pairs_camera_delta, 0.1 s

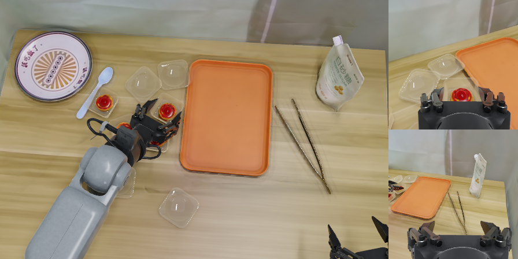R 307 183 1004, -17 -57 80, 98 -18 8, 89. L -65 -54 1262, 40 -51 76, 87 47 -14, 68. Camera 1223, 0 -30 -96

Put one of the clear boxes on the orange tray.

L: position x=+0 y=-5 z=-14 rotation rx=-0.1 ry=+0.1 rz=-0.2 grip=-2
